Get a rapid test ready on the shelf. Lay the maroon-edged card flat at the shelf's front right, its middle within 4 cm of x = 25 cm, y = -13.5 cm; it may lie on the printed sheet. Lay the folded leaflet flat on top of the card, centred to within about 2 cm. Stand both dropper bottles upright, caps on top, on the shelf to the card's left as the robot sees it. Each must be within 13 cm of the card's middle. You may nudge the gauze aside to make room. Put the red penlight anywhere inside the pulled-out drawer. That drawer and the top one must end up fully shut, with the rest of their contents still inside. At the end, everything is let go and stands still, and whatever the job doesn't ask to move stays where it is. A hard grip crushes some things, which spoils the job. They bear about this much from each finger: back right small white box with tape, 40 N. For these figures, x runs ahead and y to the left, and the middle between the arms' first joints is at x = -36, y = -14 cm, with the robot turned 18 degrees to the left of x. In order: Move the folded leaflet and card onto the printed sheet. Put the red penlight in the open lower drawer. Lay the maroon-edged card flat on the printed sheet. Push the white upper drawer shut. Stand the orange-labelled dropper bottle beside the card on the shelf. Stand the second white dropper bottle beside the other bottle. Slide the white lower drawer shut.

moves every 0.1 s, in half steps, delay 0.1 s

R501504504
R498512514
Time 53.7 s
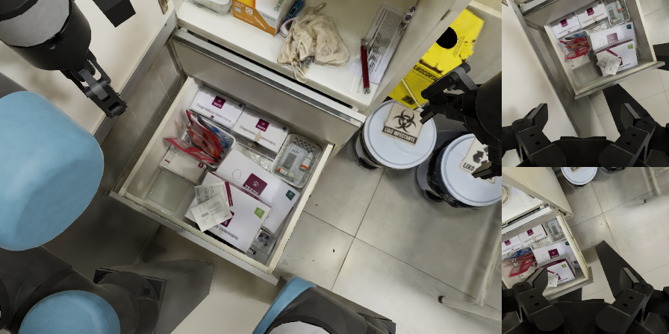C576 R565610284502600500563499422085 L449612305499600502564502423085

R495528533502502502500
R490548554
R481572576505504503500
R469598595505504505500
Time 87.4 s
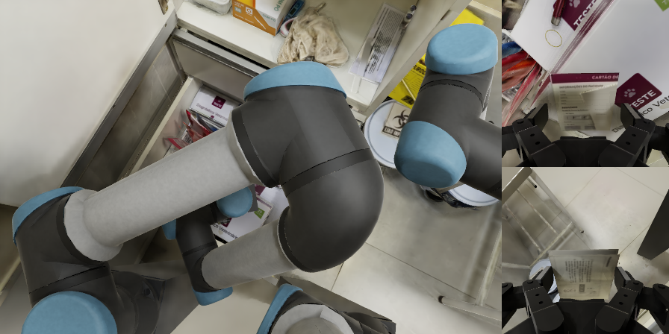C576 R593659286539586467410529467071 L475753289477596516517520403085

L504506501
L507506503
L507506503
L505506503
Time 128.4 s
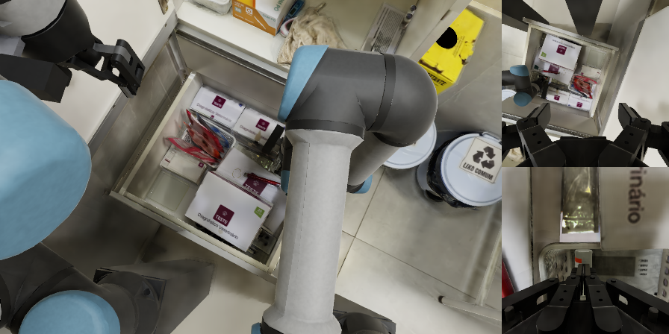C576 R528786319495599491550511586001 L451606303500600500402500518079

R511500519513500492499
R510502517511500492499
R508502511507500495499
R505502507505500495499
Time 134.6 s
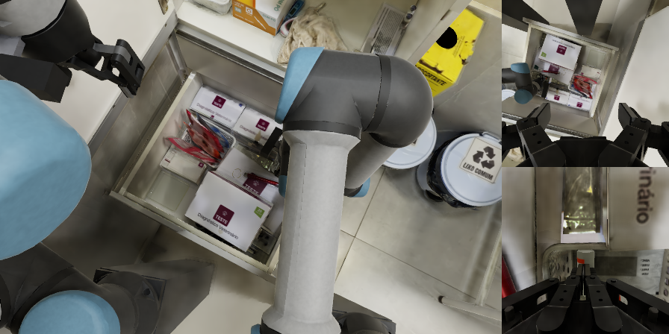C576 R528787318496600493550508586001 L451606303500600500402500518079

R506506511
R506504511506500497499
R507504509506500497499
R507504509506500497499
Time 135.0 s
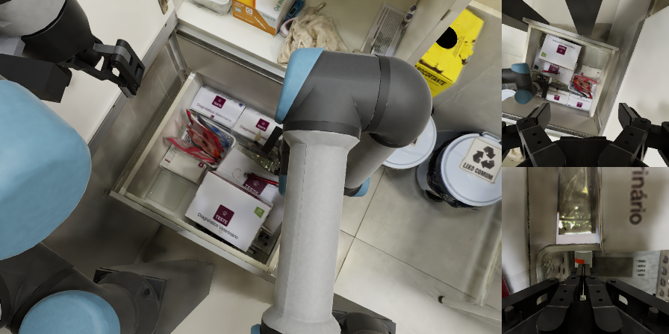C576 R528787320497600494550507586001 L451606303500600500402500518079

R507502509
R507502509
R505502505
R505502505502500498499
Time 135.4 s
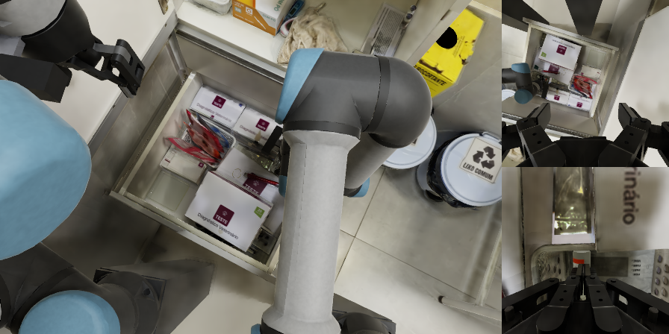C576 R529787321498600496550505586001 L451606303500600500402500518079

R505502505
R505502505
R505502507502500498499
R505502505
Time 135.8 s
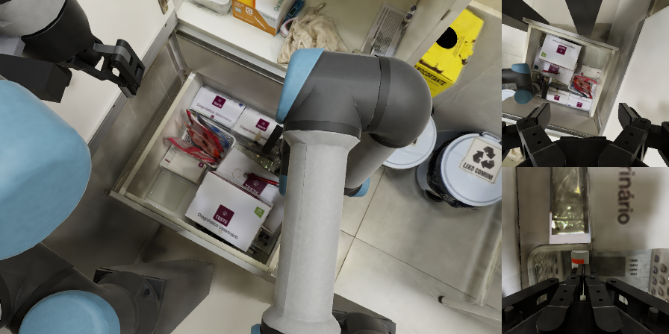C576 R529787322498600496550504586001 L451606303500600500402500518079

R505502505
R505502505504500497499
R505502505
R505502505
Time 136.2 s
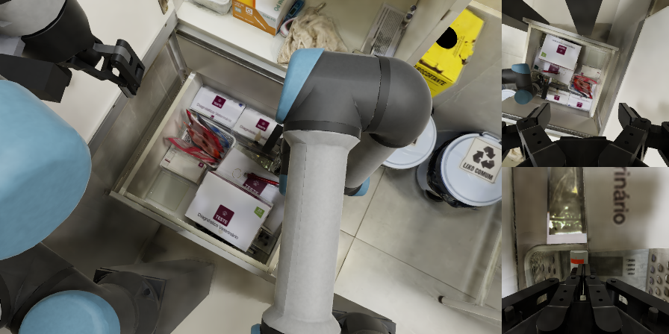C576 R530787322499600497550503586001 L451606303500600500402500518079

R505502505
R503502504
hold
hold
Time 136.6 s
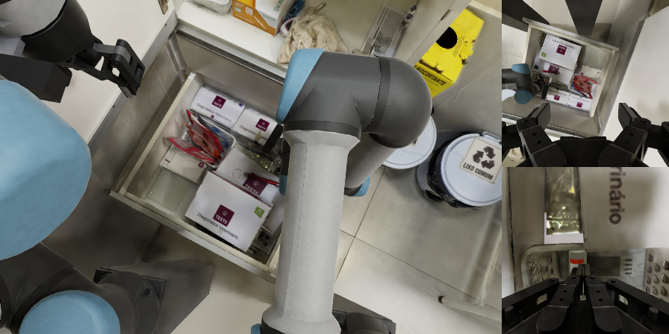C576 R530787323499600498550502587001 L451606303500600500402500518079

hold
R500500500
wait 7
R500494500
R500490500
R498490498499500506527
R497488496497500510527
R495490497494500515527
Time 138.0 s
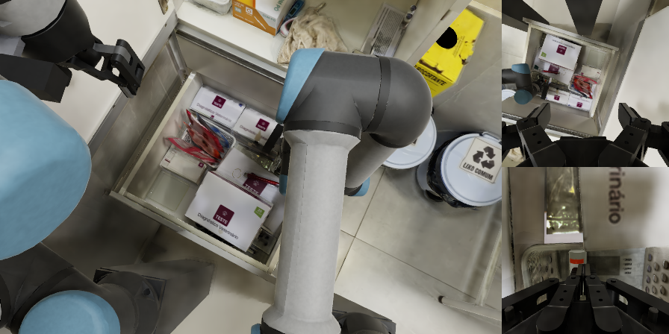C576 R530787323499600498550502586001 L451606303500600500402500518079

R495490497494500517527
R493490497493500519520
R493490497493500521506
R493490497493500523500
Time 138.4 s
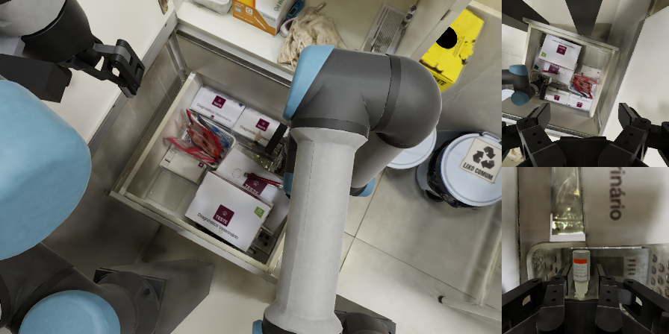C576 R530786322492600495550508586028 L451606303500600500402500518079

R493490497495500521500
R496492499496500517500
R496492501497500510500
R498492502
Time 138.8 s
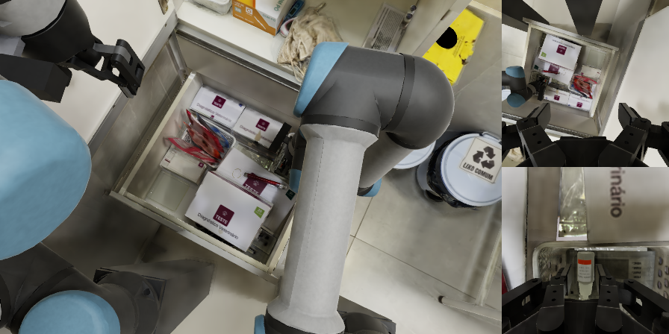C576 R529786321484598492549515586029 L451606303500600500402500518079

R499494504
R501494504
R501494504
R501496504
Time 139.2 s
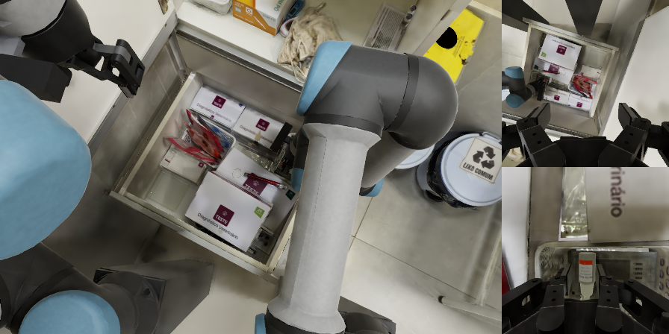C576 R529785321482598492548516586029 L451606303500600500402500518079

hold
hold
hold
hold
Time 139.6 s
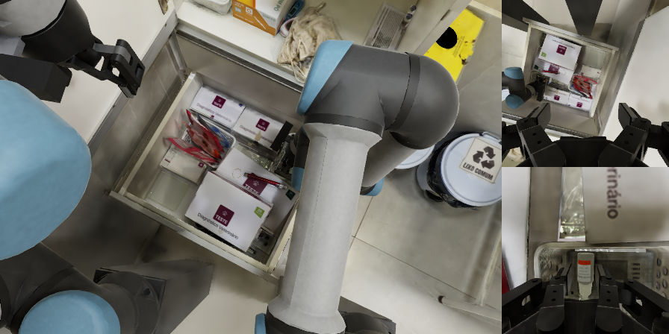C576 R529785322482598492548516586029 L451606303500600500402500518079

hold
R500504498
R499506496500502500500
R499518496
R499530496
R499536496
R500534498
R500530498
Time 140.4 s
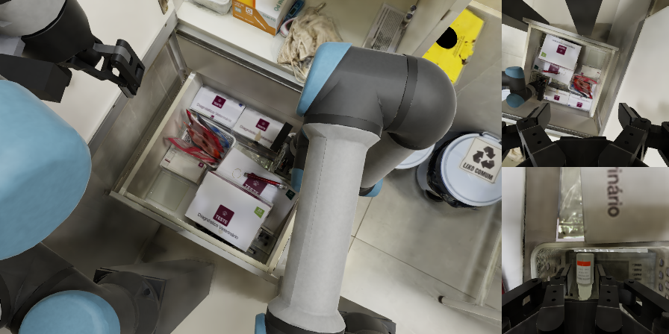C576 R529787321482598492549516586029 L451606303500600500402500518079

R500524498
R500518498
R500514498
R500510498
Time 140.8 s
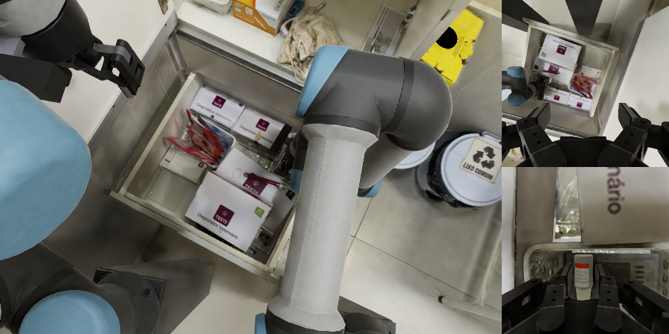C576 R529790322482598492549516586029 L451606303500600500402500518079

R500508498500500500471
R500506498500500500471
R500502498500500500471
hold
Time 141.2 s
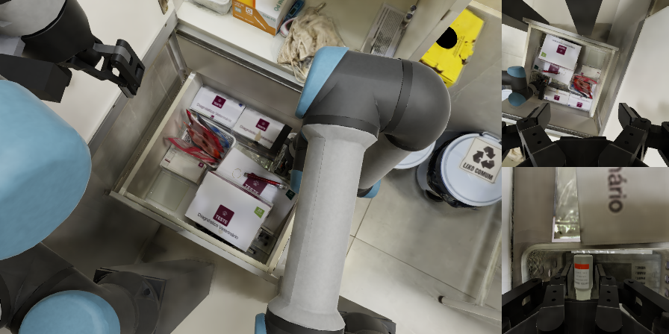C576 R529791321482598492549516586025 L451606303500600500402500518079

R500450500502500500479
R500404500504500497479
R500406500504500497479
R500422502
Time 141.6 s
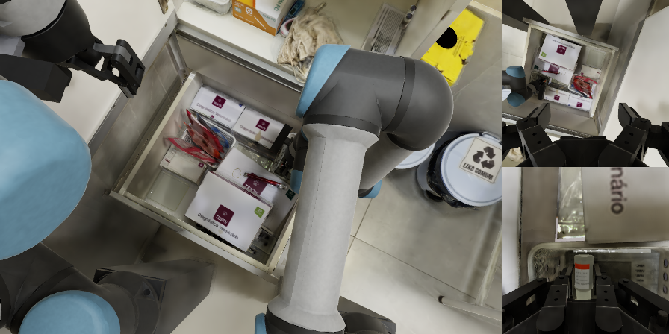C576 R529787321482598493549515586021 L451606303500600500402500518079

R500450502
R500470502
R500484502
R500494502
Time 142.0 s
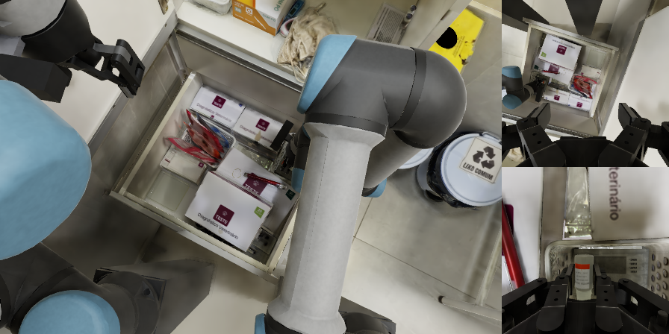C576 R529779321483598494549514586021 L451606303500600500402500518079

hold
R498508502
R498508500
R500508500
R500508498
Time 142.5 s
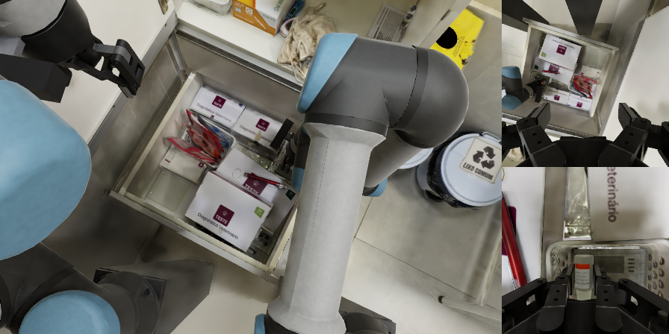C576 R529778321483598494549514586021 L451606303500600500402500518079

R500508498
R500506498
hold
hold
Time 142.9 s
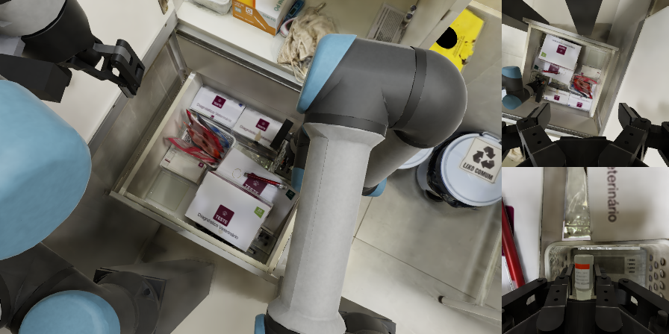C576 R529779321483598494549514586021 L451606303500600500402500518079

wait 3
R502466498503492492490
R505434495506486483490
R507404495510478474490
R510382497514474470490
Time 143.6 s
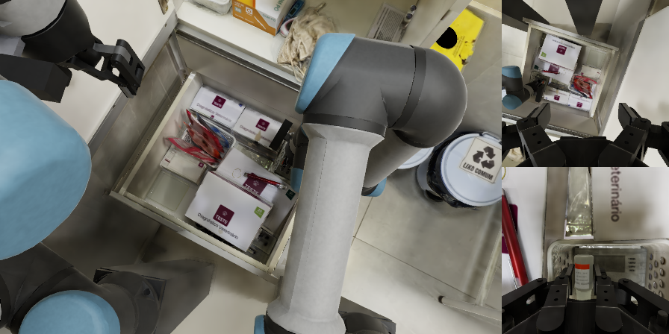C576 R529776321486599494548512587021 L451606303500600500402500518079

R510370497516470467490
R510364497517470465490
R510368503517466461490
R511374506518464459490
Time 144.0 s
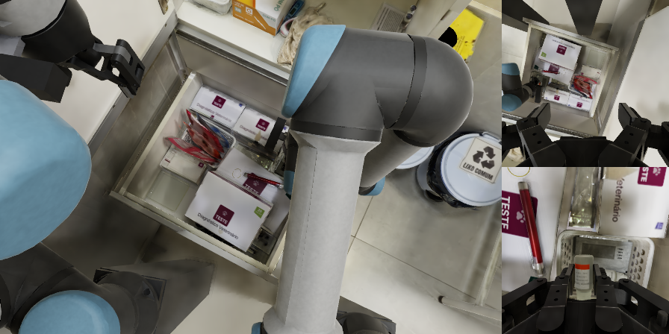C576 R530762320499600499538502592021 L451606303500600500402500518079

R510380511520462457490
R510384515520460455490
R508386517521460452490
R508386517521460452490
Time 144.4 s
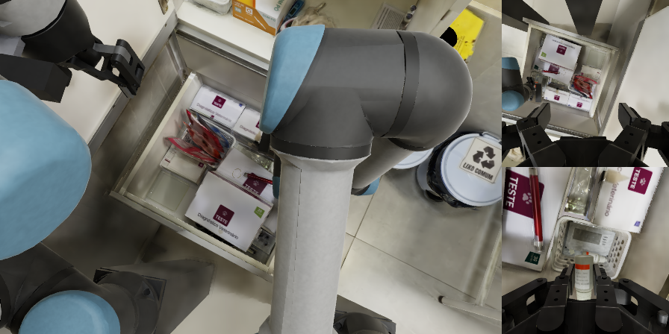C576 R531748321516598507522489597021 L451606303500600500402500518079

R508386517521460452490
R508386517521460452490
R508384517521460452490
R508384517521460452490
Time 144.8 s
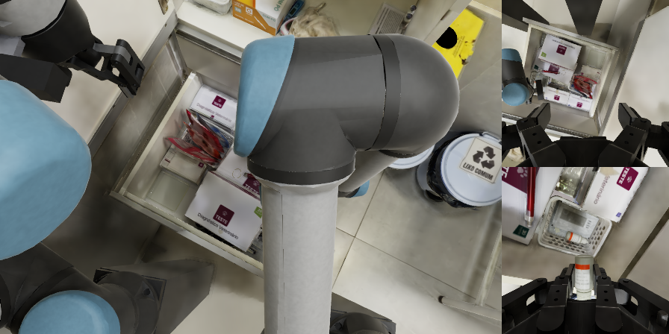C576 R533736323533592520503479598021 L451606303500600500402500518079

R507384517522460454490
R507384517520460455490
R506384515520460455490
R506384515519460453490
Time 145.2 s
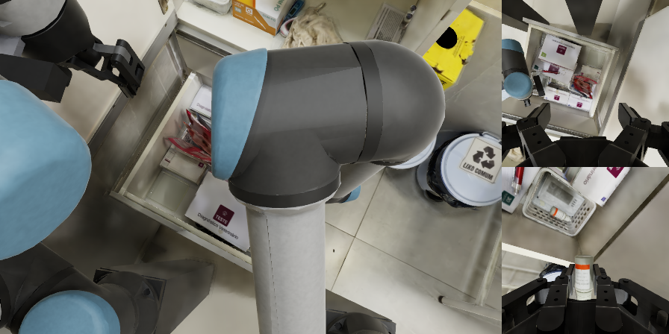C576 R534723325545583534481472594021 L451606303500600500402500518079

R506384515521460452490
R506384515521460452490
R506384515521460452490
R506386513521460452490
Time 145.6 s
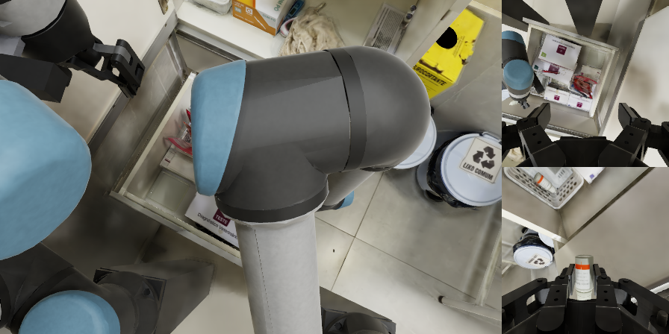C576 R534709327553570549460470587021 L451606303500600500402500518079

R506388511519460453490
R506388511519460453490
R505390509519460453490
R505390509519460453490
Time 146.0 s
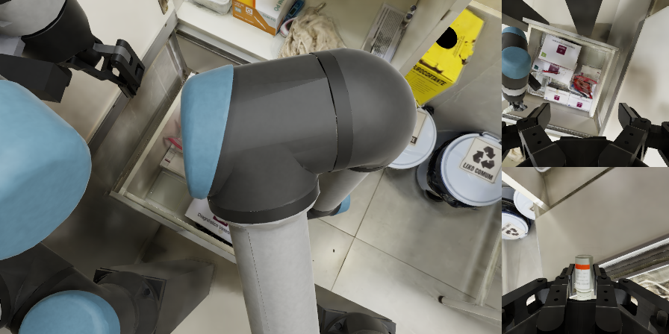C576 R535696329555554563440473575021 L451606303500600500402500518079

R505390509519460453490
R507390509519462453490
R505416505515472464490
R505442503510480474490
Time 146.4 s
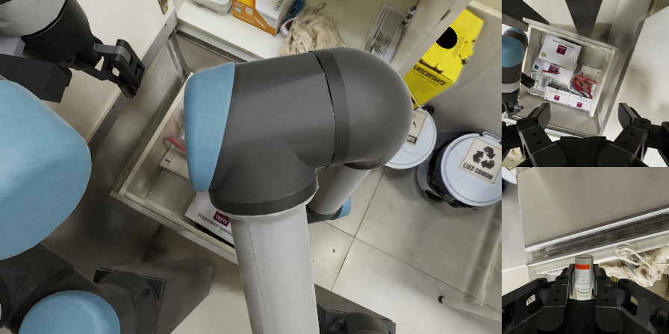C576 R535683331552538576424480562021 L451606303500600500402500518079

R504468499506490485490
R502484500503494493490
R502492498
R502496498
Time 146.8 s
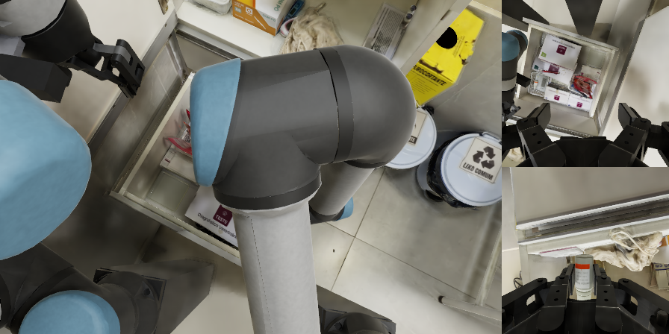C576 R536677331550531581419485556020 L451606303500600500402500518079

hold
hold
hold
hold
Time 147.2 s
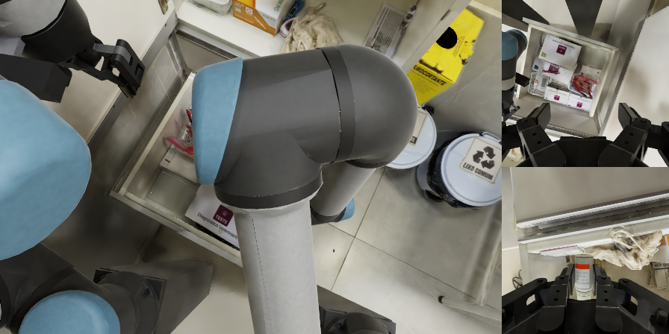C576 R536677331550531581418485556021 L451606303500600500402500518079

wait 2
R502504516502498498490
R514512555505488489490
R528518599509476478490
R545522633515468465490
R557520641518464457490
R556516619518470459490
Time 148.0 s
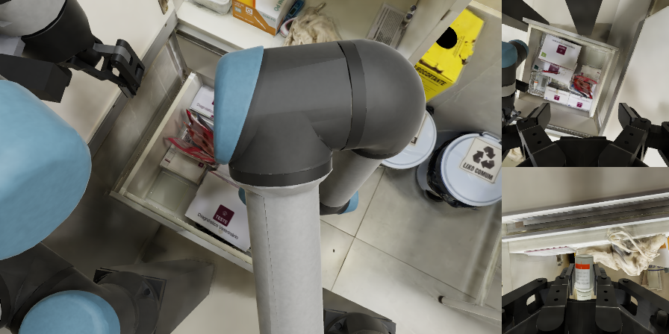C576 R539679340545525586413489549020 L451606303500600500402500518079

R542510583514478468490
R527506549509488478490
R516504524506494489490
R508502511503496493490
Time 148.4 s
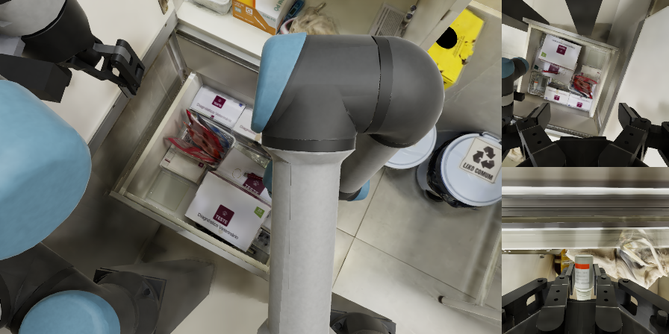C576 R544680352539514591408499539020 L451606303500600500402500518079

R503502506
R501502504
hold
hold
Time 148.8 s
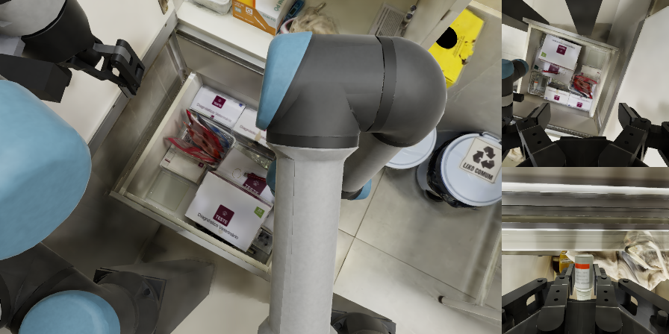C576 R545680353538512592407500538021 L451606303500600500402500518079

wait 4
R500502500
R500504500
hold
R502506502
R502506502
R502506502
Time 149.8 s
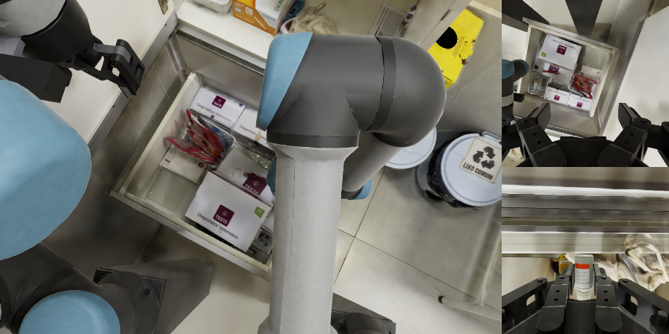C576 R545681353538512592407500538021 L451606303500600500402500518079

R503506504
R503506504
R501504504
R500506502
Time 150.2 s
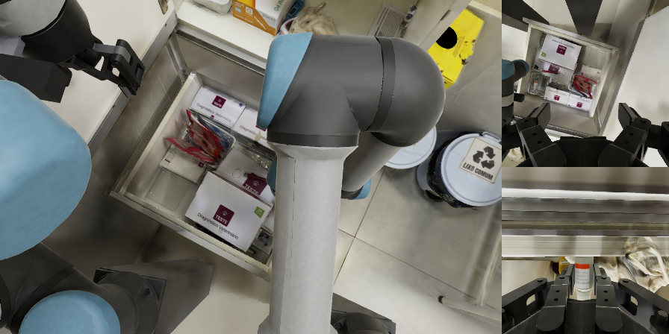C576 R545682354538512592407500538021 L451606303500600500402500518079

R500506502
R500506500
R500506500
R500506500
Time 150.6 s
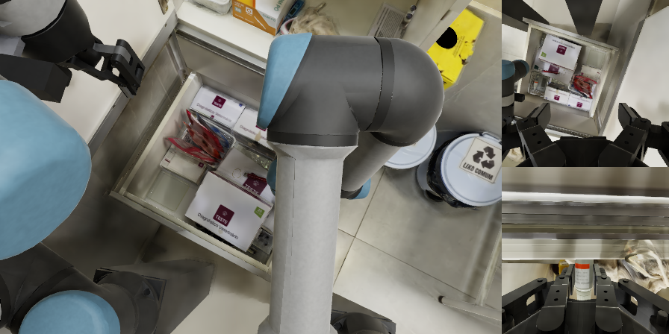C576 R545682354538512592407500538021 L451606303500600500402500518079

R500506500
R500506500
R500500500
hold
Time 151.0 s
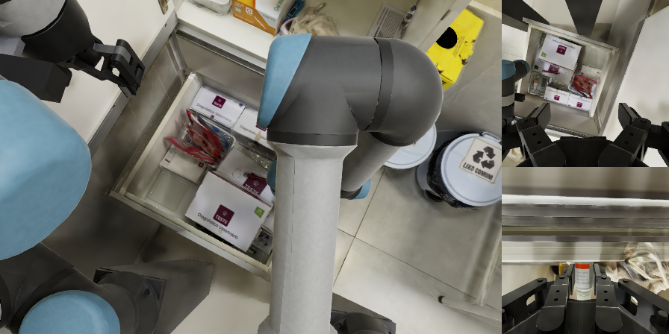C576 R545683354538512592407500538021 L451606303500600500402500518079

hold
hold
R500500500500500500514
R500500500500500500508
R500500500500500500508
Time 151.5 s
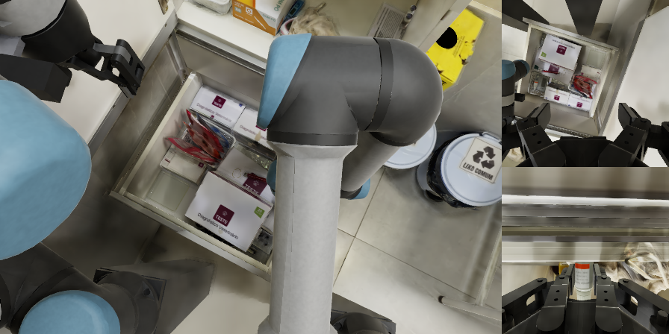C576 R545683354538512592407500538021 L451606303500600500402500518079

R500498498500500500508
R491484479500500500508
R484472460
R469448426485500508500
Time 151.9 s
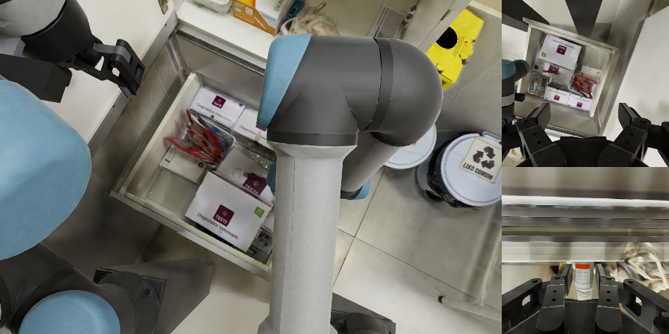C576 R545682353538512592407500538029 L451606303500600500402500518079

R457428399472500516500
R448412376457500522488
R444402361449500527488
R456422387459500522500
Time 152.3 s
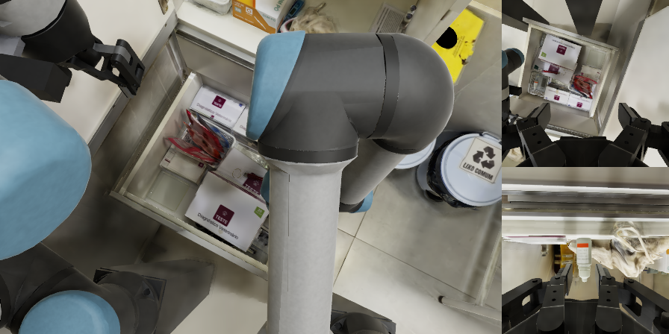C576 R540675343537523590407499538029 L451606303500600500402500518079

R455422381457500522490
R452420376455500523504
R461436400464500517507
R471454427474500514507
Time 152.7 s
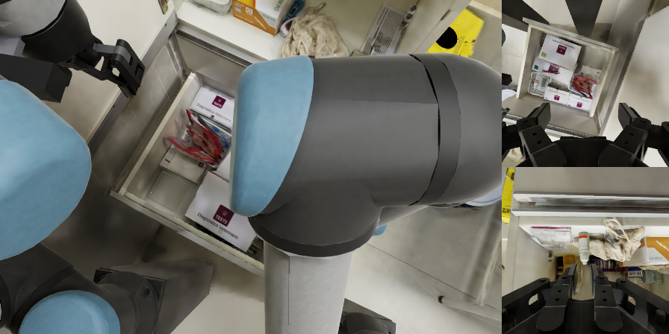C576 R535665329533544584408497538016 L451606303500600500402500518079

R483474454485500508507
R490486475493500505500
R496492488
R497496494
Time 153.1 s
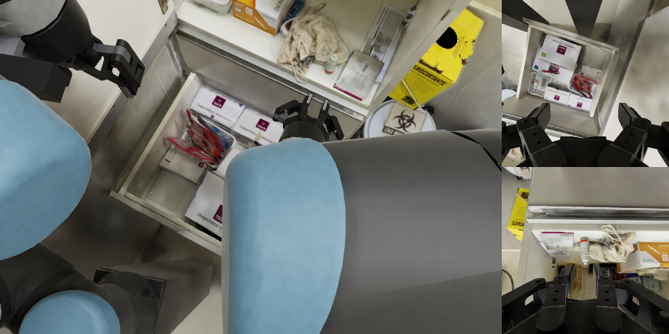C576 R532661322531552579408497539024 L451606303500600500402500518079

R498496498
hold
hold
hold
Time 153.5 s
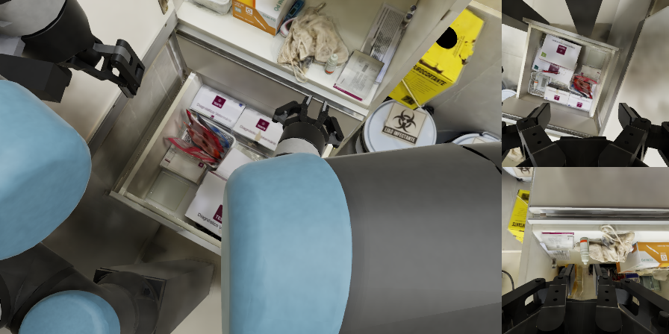C576 R532661321531553579408496539024 L451606303500600500402500518079

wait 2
R501512508498500498500
R503544522488502500500
R504594544476504501500
R509654563460506504500
R515716577444508506500
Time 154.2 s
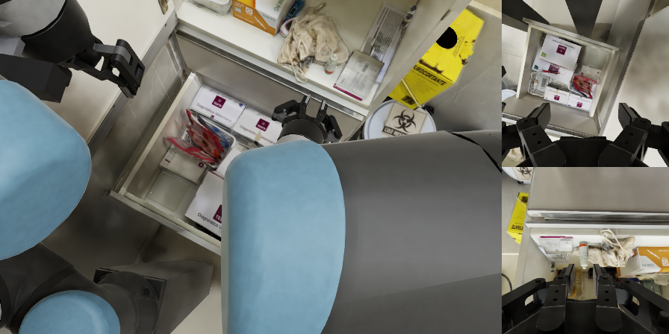C576 R532665324531556577408498539024 L451606303500600500402500518079

R521772578432510508500
R519726560444510506500
R523758547436512507500
R526786529431514510500
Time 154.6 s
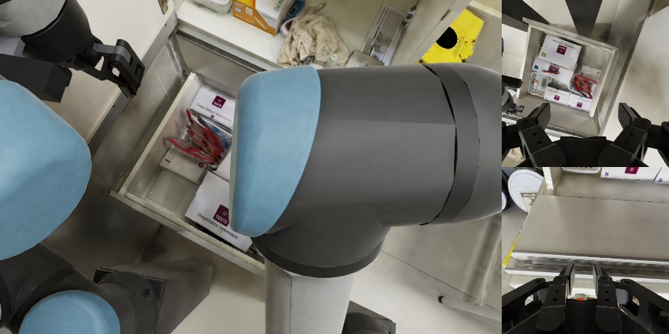C576 R533692333532573560409505542024 L451606303500600500402500518079

R523732517443512508500
R524762499435514509500
R527778478431516510500
R521724475445514508500
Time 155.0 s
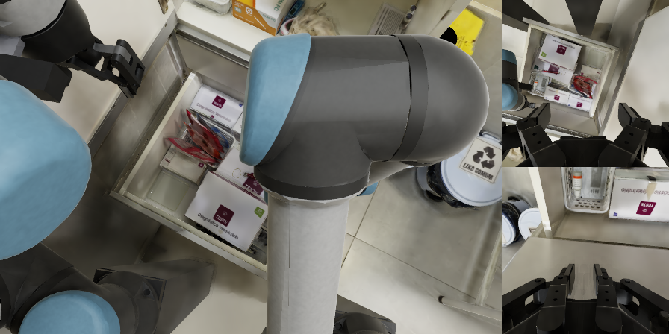C576 R536723336531587538411513544024 L451606303500600500402500518079

R522736456441516509500
R522732442441516509500
R520728430439516509500
R518706427445516508500
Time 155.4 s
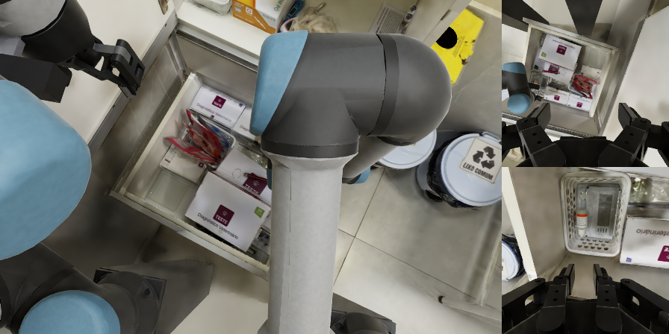C576 R538752331530595513413521545024 L451606303500600500402500518079

R515658437456512506500
R510606454470508504500
R506562471482506503500
R504534483490504501500
